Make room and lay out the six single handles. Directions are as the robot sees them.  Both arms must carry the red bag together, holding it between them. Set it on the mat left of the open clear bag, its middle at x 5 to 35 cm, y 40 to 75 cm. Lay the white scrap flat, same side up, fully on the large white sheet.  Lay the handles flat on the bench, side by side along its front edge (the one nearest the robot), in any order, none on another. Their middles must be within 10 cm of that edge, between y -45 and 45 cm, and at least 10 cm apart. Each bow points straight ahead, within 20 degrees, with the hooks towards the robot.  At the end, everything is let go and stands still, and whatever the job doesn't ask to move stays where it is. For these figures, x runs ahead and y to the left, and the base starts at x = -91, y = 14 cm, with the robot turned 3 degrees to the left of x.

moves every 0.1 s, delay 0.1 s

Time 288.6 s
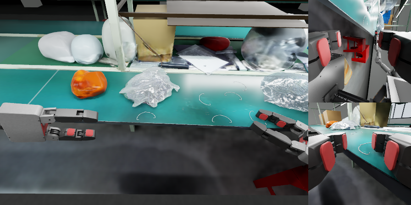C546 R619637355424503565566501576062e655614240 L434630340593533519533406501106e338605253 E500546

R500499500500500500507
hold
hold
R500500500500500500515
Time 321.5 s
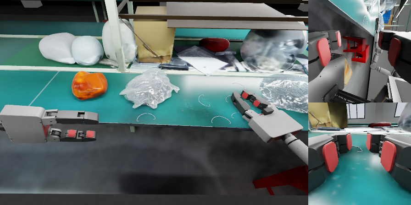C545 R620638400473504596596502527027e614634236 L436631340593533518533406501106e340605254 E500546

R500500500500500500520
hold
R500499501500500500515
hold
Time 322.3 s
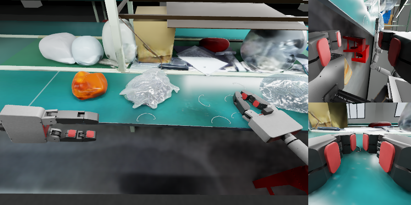C545 R619638400472504596596502528053e614634236 L436631340593533518533406501106e340605254 E500546

hold
R500500500500500500507
R500500500500500500506
hold
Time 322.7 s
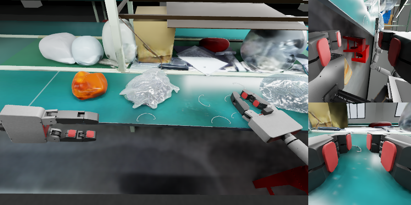C545 R619638400472504596596502528034e614634236 L436631340593533518533406501106e340605254 E500546

R500499500500500500514
hold
R500500500500500500511
hold
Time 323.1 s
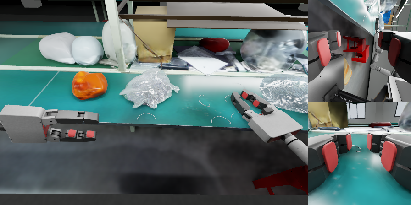C545 R619638400472504596596502528049e614634236 L436631340593533518533406501106e340605254 E500546

hold
R500499500500500500511
hold
R500499500500500500515
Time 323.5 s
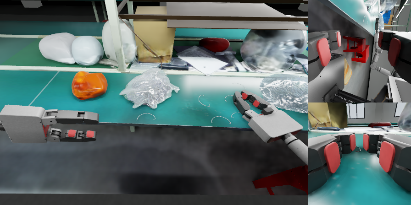C545 R620638400473504596596502527054e614634236 L436631340593533518533406501106e340605254 E500546

hold
R501500500500500500505
hold
hold
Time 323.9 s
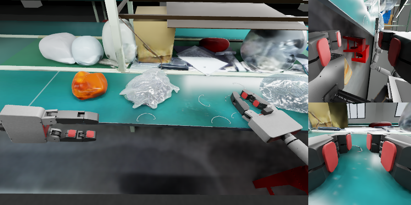C545 R619638400472504596596502528031e614634236 L436631340593533518533406501106e340605254 E500546

R500500500500500500517
hold
R500500500500500500509
hold
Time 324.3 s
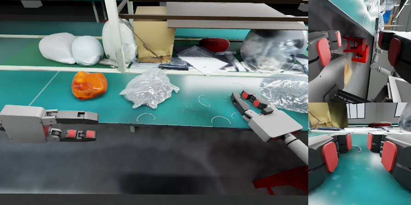C545 R619638400472504596596502528050e614634236 L436631340593533518533406501106e340605254 E500546

hold
R500499500500500500519
hold
R500500500500500500516
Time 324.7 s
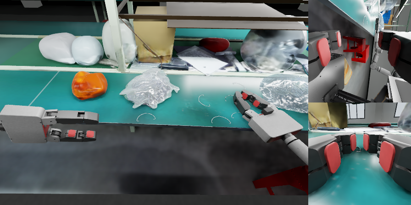C545 R620638400473504596596502527053e614634236 L436631340593533518533406501106e340605254 E500546

hold
hold
R500499500500500500509
hold
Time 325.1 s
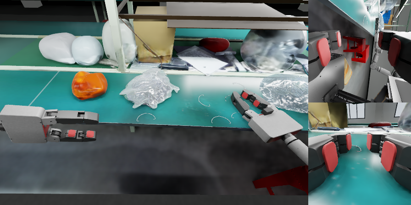C545 R620638400473504596596502527025e614634236 L436631340593533518533406501106e340605254 E500546

R500500500500500500521
R500500500500500500495
R500499500500500500509
hold
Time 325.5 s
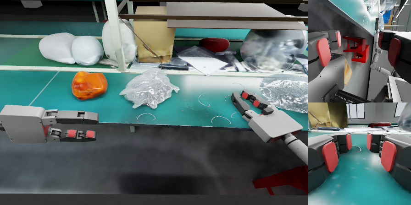C545 R620638400473504596596502527050e614634236 L436631340593533518533406501106e340605254 E500546

hold
R500500500500500500514
hold
R500499500500500500518
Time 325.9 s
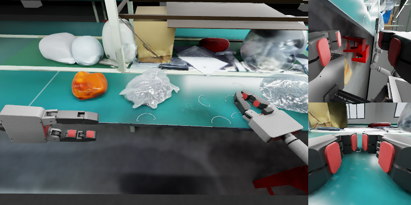C545 R620638400473504596596502527053e614634236 L436631340593533518533406501106e340605254 E500546

hold
R500500500500500500507
R500500500500500500506
hold
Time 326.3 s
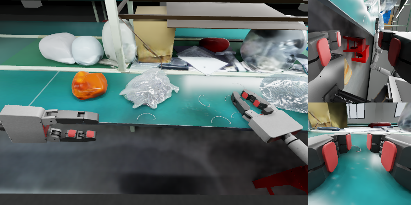C545 R620638400473504596596502527024e614634236 L436631340593533518533406501106e340605254 E500546

R500499500500500500516
hold
R500499500500500500515
hold
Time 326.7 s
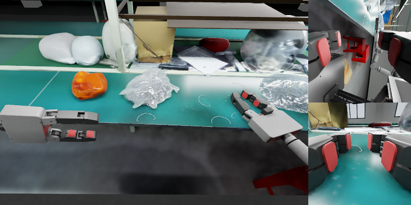C545 R619638400472504596596502528045e614634236 L436631340593533518533406501106e340605254 E500546

R500500500500500500505
R500500500500500500509
hold
R500499500500500500516
